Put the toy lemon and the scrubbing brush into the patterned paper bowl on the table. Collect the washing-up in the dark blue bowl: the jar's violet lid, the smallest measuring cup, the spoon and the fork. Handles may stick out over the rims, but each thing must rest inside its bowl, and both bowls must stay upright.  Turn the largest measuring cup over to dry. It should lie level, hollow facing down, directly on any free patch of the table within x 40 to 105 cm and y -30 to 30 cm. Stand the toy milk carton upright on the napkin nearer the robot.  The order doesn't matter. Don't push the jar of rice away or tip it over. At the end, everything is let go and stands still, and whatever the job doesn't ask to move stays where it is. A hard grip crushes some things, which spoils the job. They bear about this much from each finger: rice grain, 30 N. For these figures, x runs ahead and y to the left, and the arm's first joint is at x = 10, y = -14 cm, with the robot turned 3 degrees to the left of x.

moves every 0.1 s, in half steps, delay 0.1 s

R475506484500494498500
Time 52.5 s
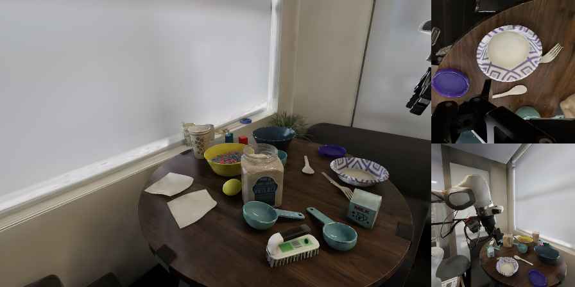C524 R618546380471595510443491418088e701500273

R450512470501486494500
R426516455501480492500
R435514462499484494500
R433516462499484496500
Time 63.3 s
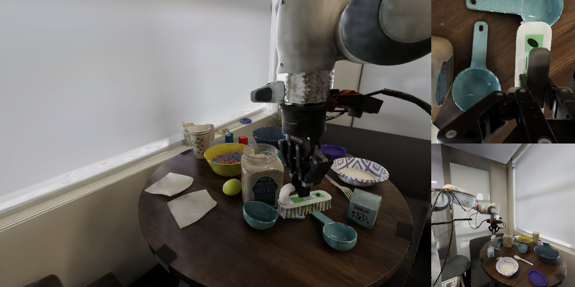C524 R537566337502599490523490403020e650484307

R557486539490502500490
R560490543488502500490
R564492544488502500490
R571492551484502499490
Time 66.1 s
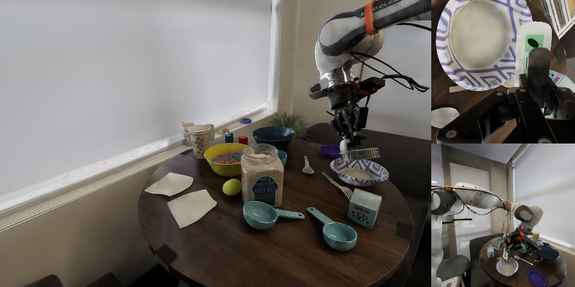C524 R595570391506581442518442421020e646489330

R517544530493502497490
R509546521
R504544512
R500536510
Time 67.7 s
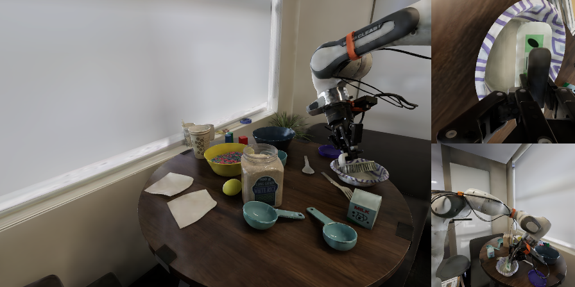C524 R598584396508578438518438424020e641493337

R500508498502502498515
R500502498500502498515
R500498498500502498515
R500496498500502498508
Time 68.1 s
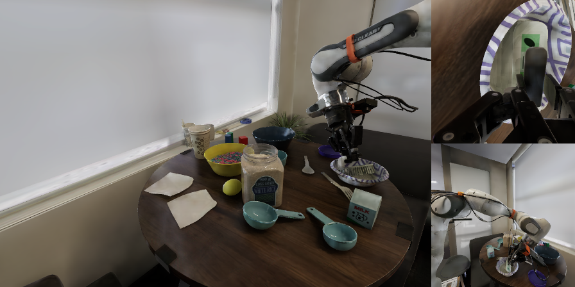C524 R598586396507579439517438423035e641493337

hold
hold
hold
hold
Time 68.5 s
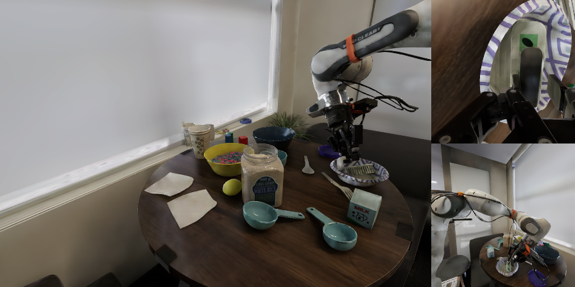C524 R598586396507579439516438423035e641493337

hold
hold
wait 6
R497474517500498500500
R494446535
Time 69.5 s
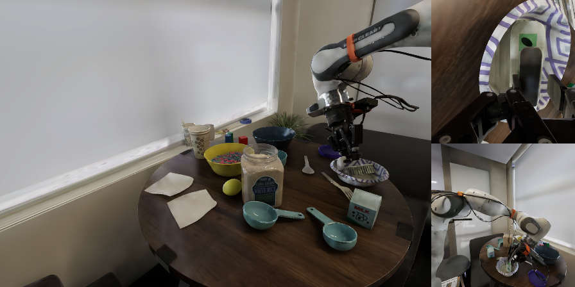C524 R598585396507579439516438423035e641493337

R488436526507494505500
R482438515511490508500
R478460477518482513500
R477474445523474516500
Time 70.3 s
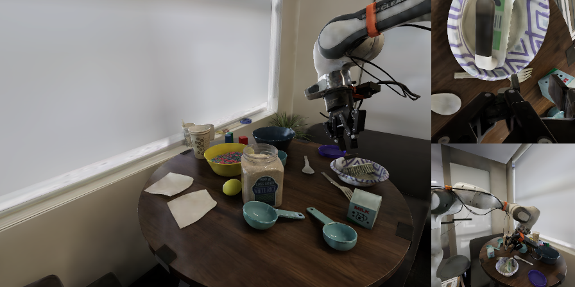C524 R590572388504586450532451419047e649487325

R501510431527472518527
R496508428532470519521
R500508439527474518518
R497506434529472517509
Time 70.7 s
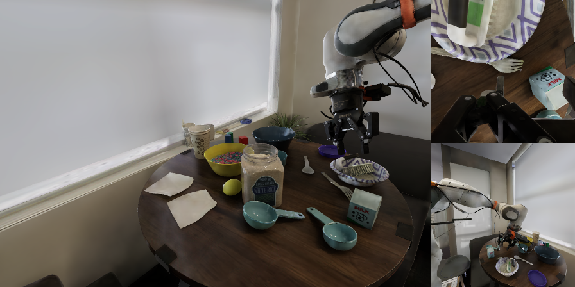C524 R587572379502591458543461419070e657484315

R495506430532472519500
R497508444529474517500
R496506440529474517500
R497506446529474517500
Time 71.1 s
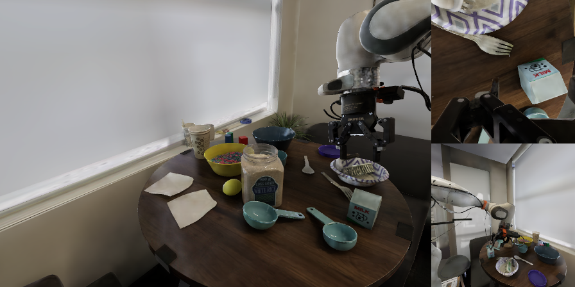C524 R584571366498595469555475420075e669483303

R496506450527474518500
R501506467522478513500
R502506475520480511500
R499506484520482511500
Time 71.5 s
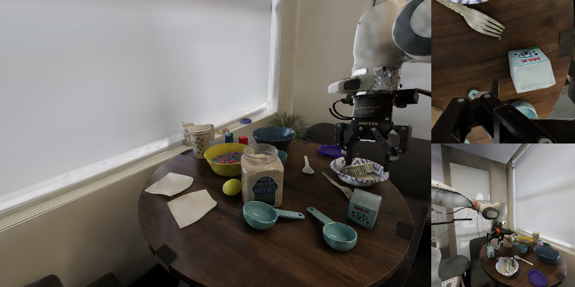C524 R582571357494597477563486423075e677485296

R498506486518484509500
R496506488517484507500
R497504492515486508500
R497504496515486508500
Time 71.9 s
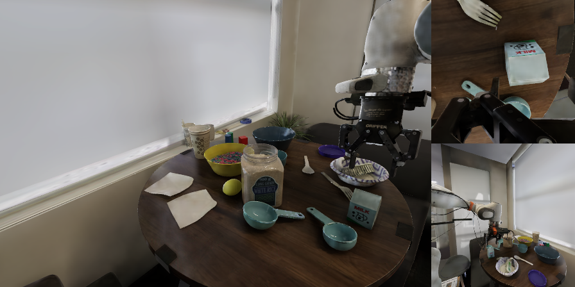C524 R581571353491598481566491426075e682486293

R498504498515486508500
R498504498515486506500
R498504498515488506500
R499504504513488504500
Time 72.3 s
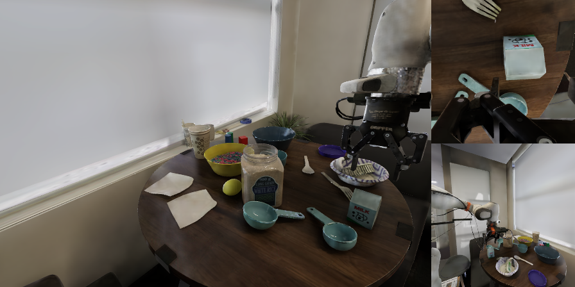C524 R581570350489598483569495427075e684487291

R500504510511490504500
R500504514511492502500
R499504516509492503500
R499504516508492501500
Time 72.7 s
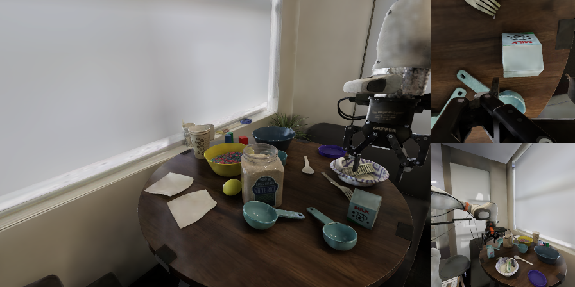C524 R581570349488598484569497428075e686488290

R499504516508492501500
R500504514506494501500
R499502508504496501500
R499502504
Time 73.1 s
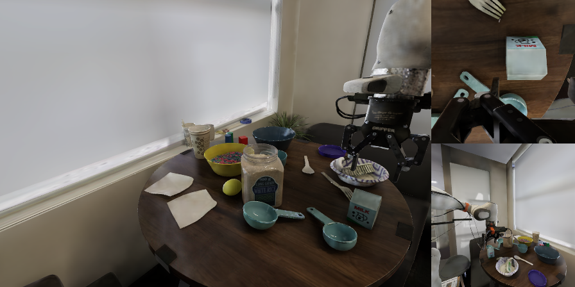C524 R581571351488598487571499430075e686488290

hold
hold
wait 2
R498524498
R495550495
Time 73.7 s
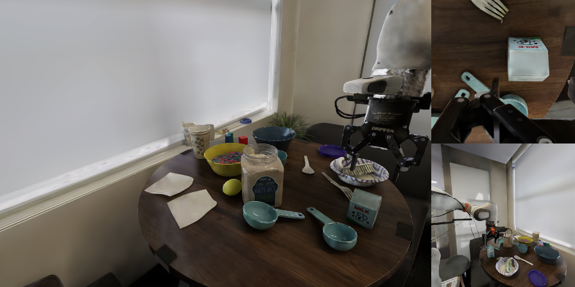C524 R581571351488599488572500430075e686488290

R494570491500502500500
R492580489
R490578489
R488574490
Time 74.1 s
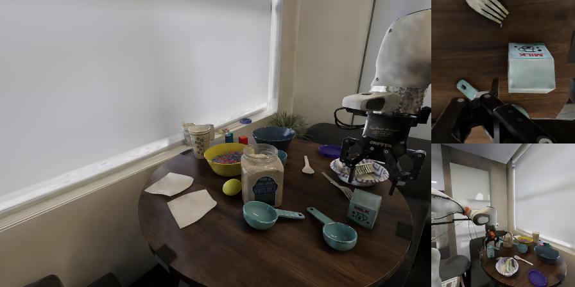C524 R580580350488599489571501430075e685487291

R486560490
R486550490
R487536492
R487528492
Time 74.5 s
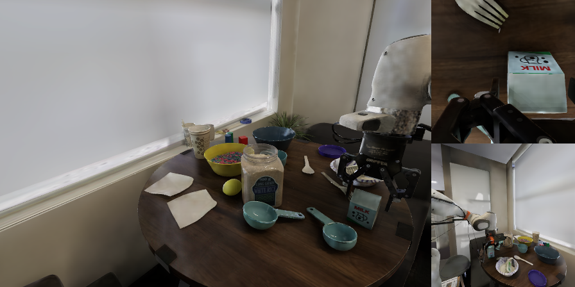C524 R580589350488599490572501430075e683486293

R489516494496504501500
R489510494496504501500
R489504494494504501500
R489502494494504501500
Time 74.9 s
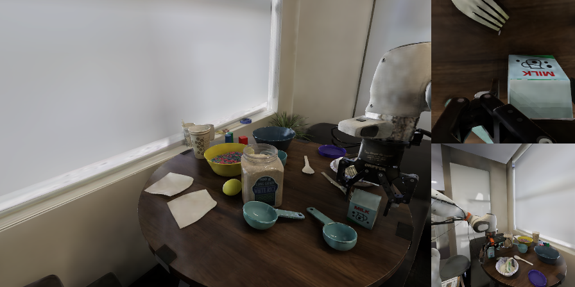C524 R580592350489599490572501430075e682486294

R489502494494504501460
R489502494494504501460
R491502495496502501460
R491500497498502500460
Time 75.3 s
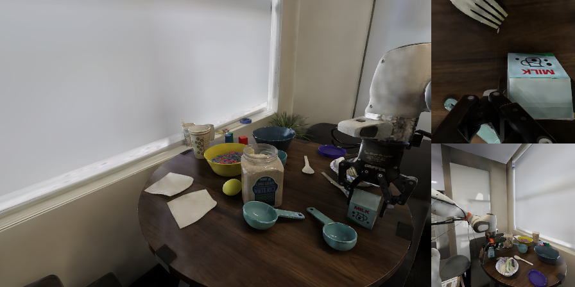C524 R579592349488599489571500430057e681486294

R496500501500500498460
R500502502500500498460
R500502502500502498460
hold
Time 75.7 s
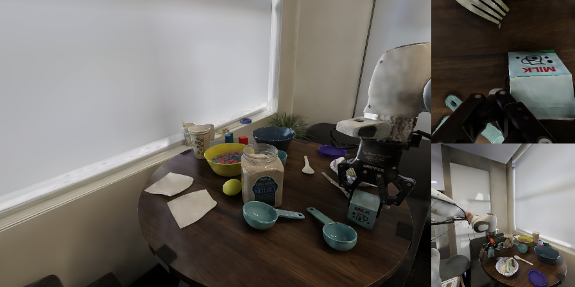C524 R578592348488599488571500429052e681486294

hold
hold
hold
R502488502
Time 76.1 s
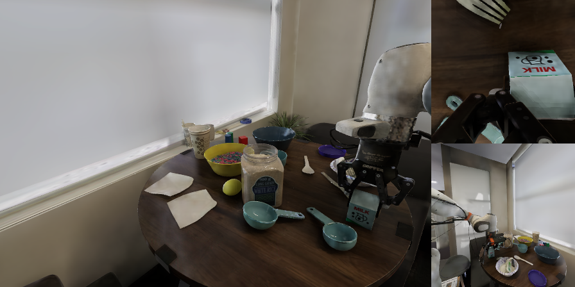C524 R578592349488599488571500429052e680486294

R502474500
R504448499
R504422499
R504398499
R506384499
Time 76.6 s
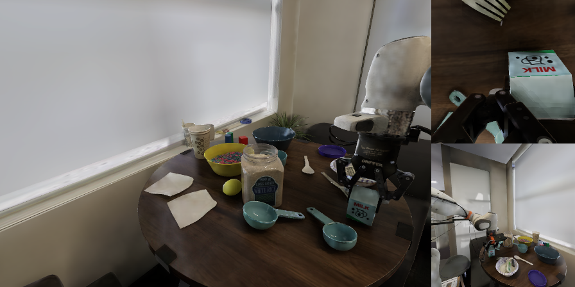C524 R577587349489598487570499429052e680486294

R510408498
R512438498
R516466499
R516480499
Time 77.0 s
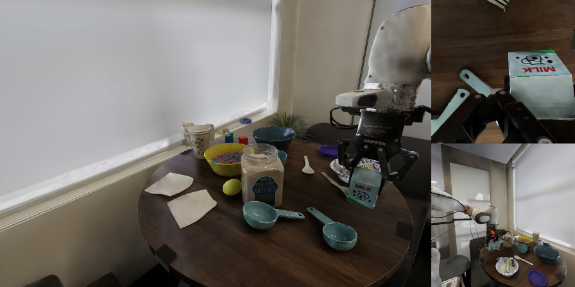C524 R576577349487598486570499429052e683486292

R516484499
R514484502
R512484502
R510486500
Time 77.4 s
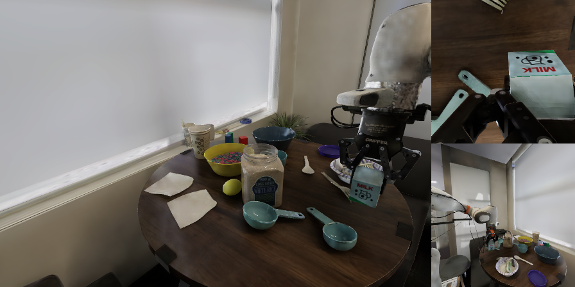C524 R577576349489599487570499429052e684487292

R506490499
R504496499
hold
R500506500
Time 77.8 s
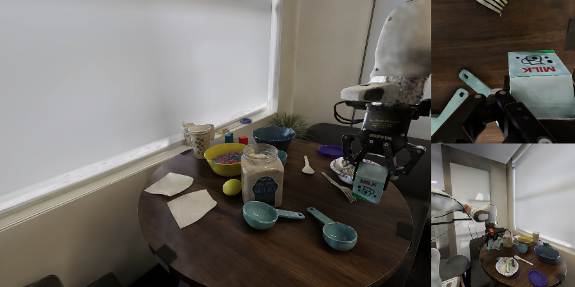C524 R578574349488599488570500429052e685487291

R498506500
R498506500
R498506500
R498506500
R498506500
R498504500
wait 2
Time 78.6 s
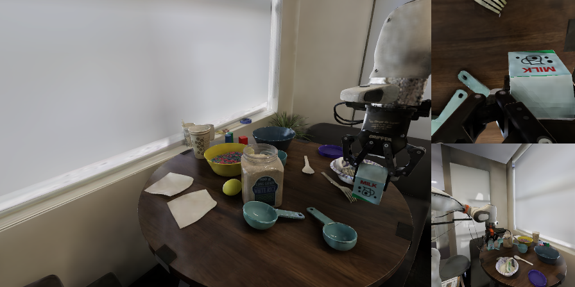C524 R579574349489599488570499429052e685487291

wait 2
R471484495500506502490
R446470491500514502490
R421456487500522502490
R404448485498526500490
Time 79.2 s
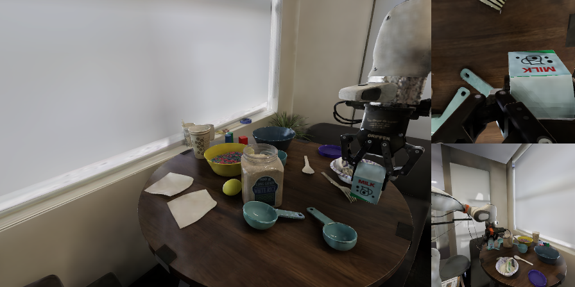C524 R575572348488599489566500425052e683487292

R396446485498526500490
R394448485496526501490
R394450483494528501490
R396450483492528501490
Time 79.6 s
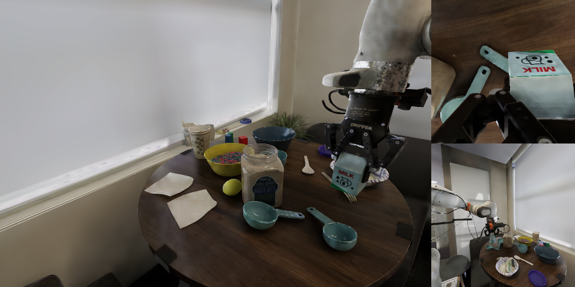C524 R564565347487599493557502418052e678485294

R398450482492528499490
R394456485492528499490
R393462489492528499490
R395468493491526497490
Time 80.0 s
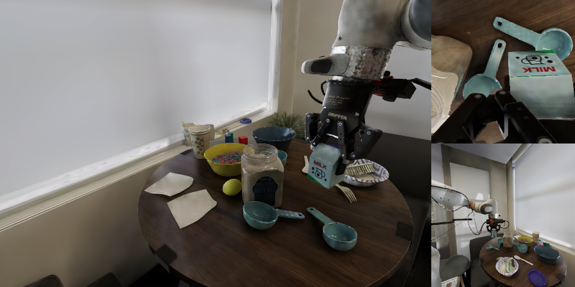C524 R550559345484599494545502411052e670484298

R395478501491526497490
R394486509493526497490
R393492516495526495490
R392494522497526494490
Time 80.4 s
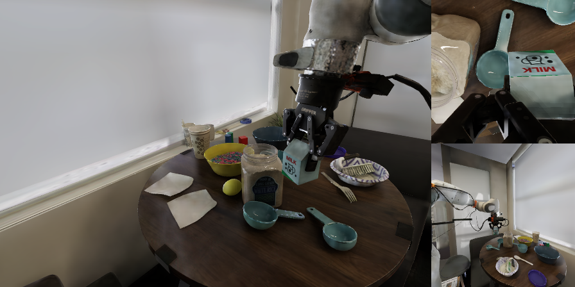C524 R536556345483598494532500405052e659483303

R390496524497526496490
R388496524497526496490
R389498526497528496490
R389500526495528497490
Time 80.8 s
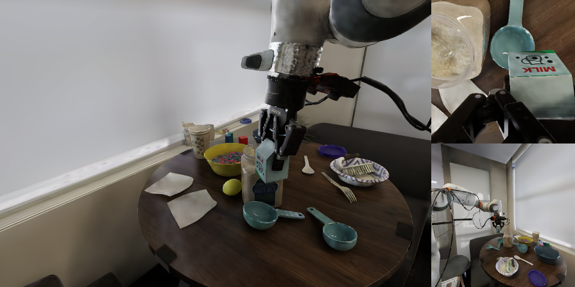C524 R520556348483598497517500401052e645485310

R390502524495526497490
R395512527495526497490
R400522531495528497490
R408528531495526497490
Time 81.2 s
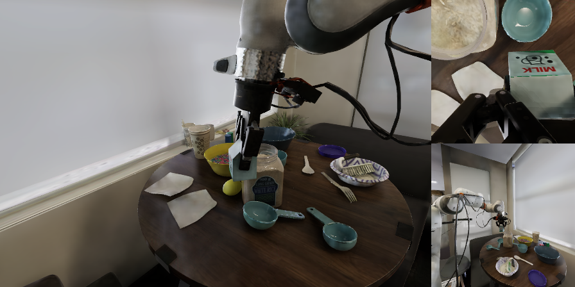C524 R506558352482598498503499400052e633490316

R413538537497526496490
R417544540497526496490
R420548544497526496490
R420552546497526496490
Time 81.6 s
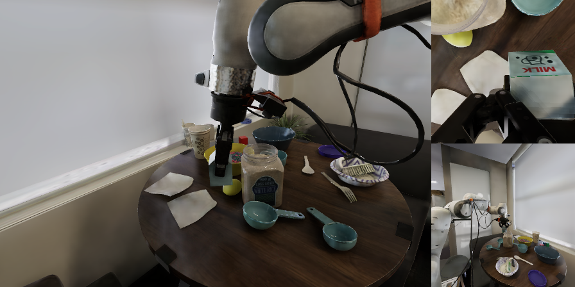C524 R495565357483598500489498401052e622496322

R421554547498528498490
R420554546498528498490
R420556546498526498490
R422556543498526498490
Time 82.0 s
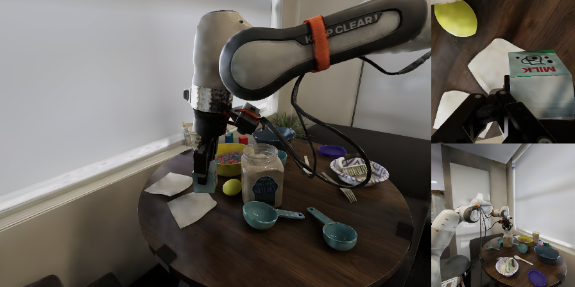C524 R485573364483599502476498403052e611505326

R430554540498524498490
R447552533498518498490
R461546525498512498490
R475540518499510496490
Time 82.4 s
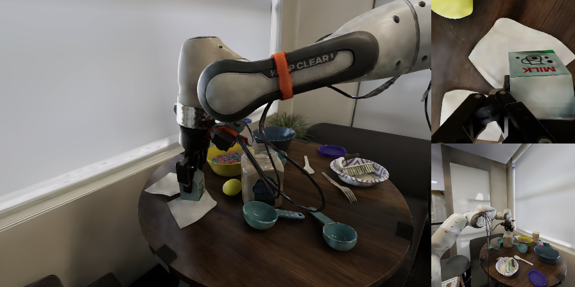C524 R476582368483599503467497406052e603514328

R482528513500506498490
R487522508
R493518507
R495516507
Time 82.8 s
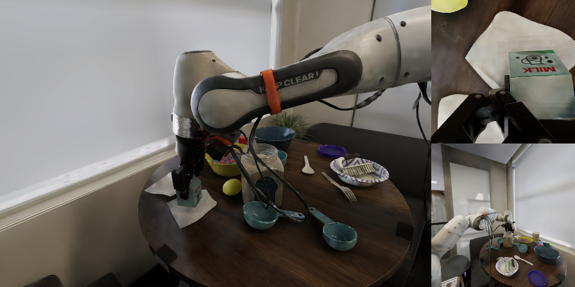C524 R475587369484599503465497406052e600518329

R495518507
R495514507
R495516507
R495518507
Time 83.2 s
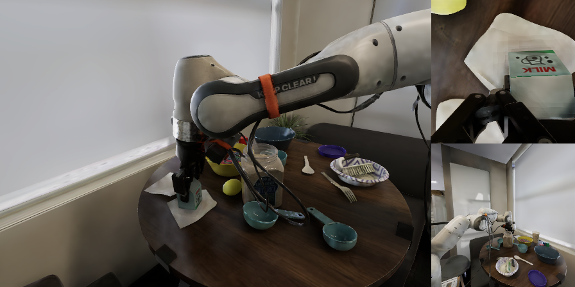C524 R474589369485599502465497406052e599519330

R497514507
R497510507
R499508504
R499506504
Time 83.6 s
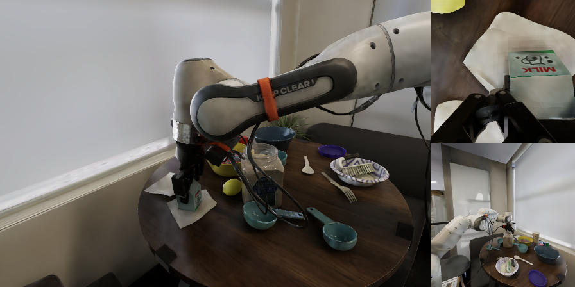C524 R474590369484599502465497406052e599519330

R499506504
R499506504500502500526
R499506504500502500526
R499506504500502500526
R501506504500502500519
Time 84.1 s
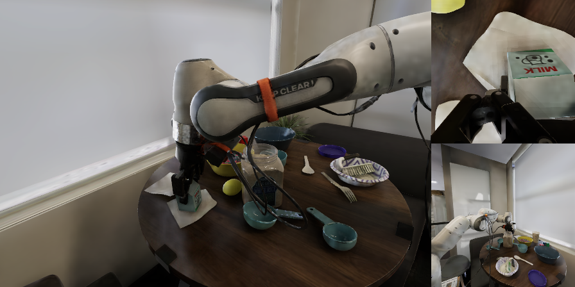C524 R474590370484599503464497407067e599520330

R500502502500500500510
hold
hold
hold
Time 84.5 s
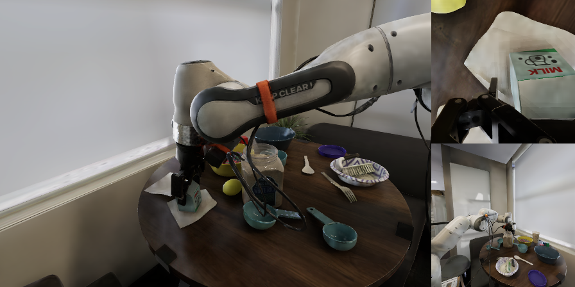C524 R474591370484599503464497407078e599520330

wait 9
R506464497
R513428496
R524410496501496496500
R536404496502494489500
R547430502509484482500
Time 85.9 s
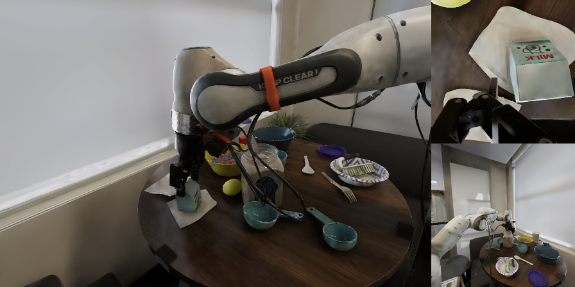C524 R475582371483599504464497407078e600518329

R554460507512478476500
R557488513516472471490
R560502519517470467490
R560506521519468465487
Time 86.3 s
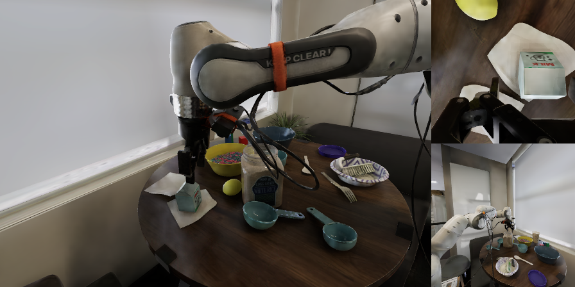C524 R483575372495599510475509403067e601516328

R558506521519468465495
R539504514512476474500
R534506513510478476500
R533506515510478476500
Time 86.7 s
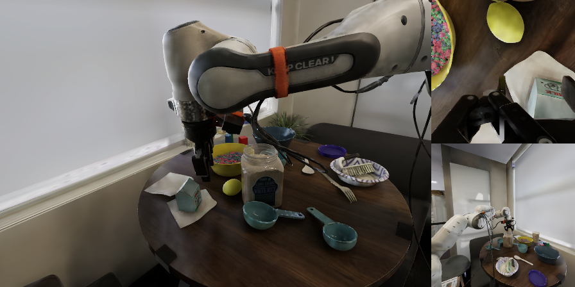C524 R490575374507598519490520402062e600516326

R533506517510480476500
R524506510507484481500
R520506509505486483500
R520506509503488483500
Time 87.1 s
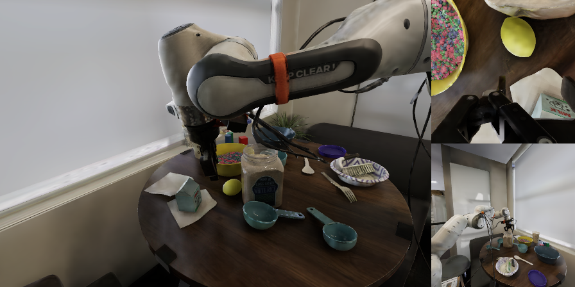C524 R494575376513596524499525403062e599517325

R520506509503488483500
R520506509505488483500
R520506509505486483500
R517504507504488485500
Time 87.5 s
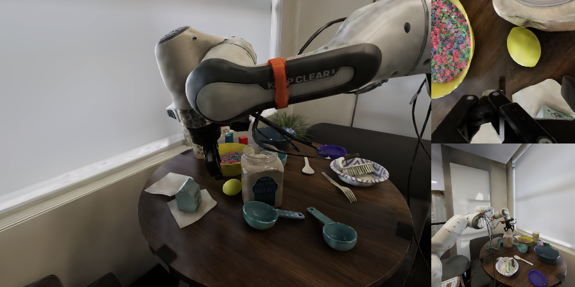C524 R497575377519594528507528404062e599517324

R513504504502492489500
R509506503501496492500
R509506503499498494500
R508506501499498494500
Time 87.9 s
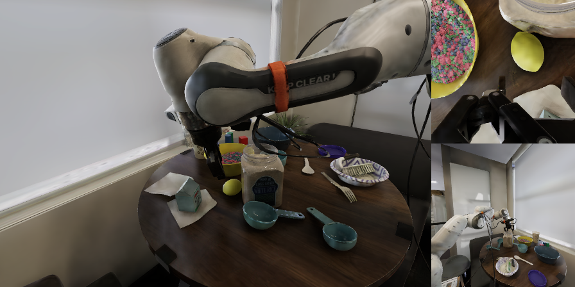C524 R497575378520593530510529405062e599517324

R506506501499498494500
R504506499
hold
hold
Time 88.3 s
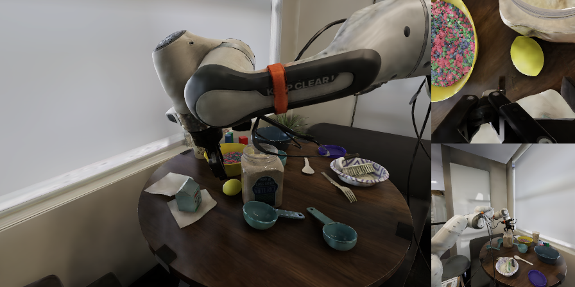C524 R498576378522593530511528405062e598518324

hold
hold
hold
hold
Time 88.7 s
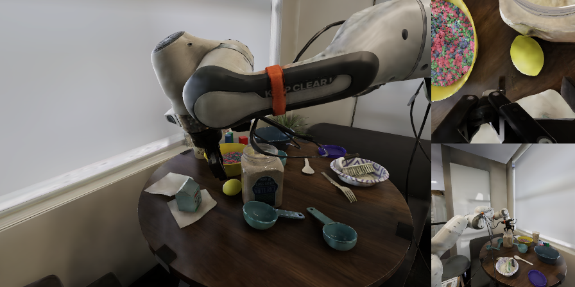C524 R498576378522593530512528405062e598518324

hold
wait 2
R507524505497500494500
R516548512494498489500
R519568517492498487500
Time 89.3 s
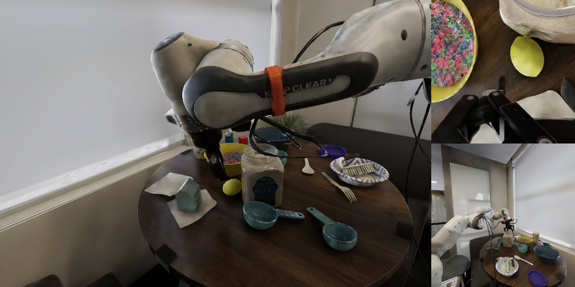C524 R499577378525592530513527405062e597520324

R520578521492498487500
R520574521493500493500
R519566519495500497500
R514552514
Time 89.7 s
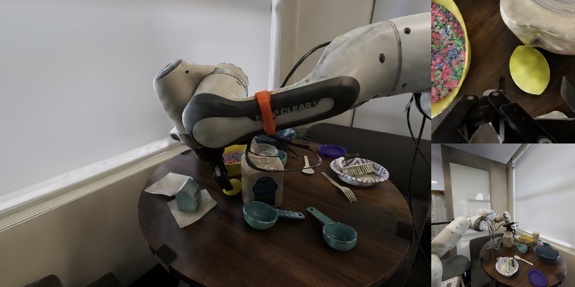C524 R502587381530591528515525404062e595523326

R514542510
R511532506
R511526502
R510514500
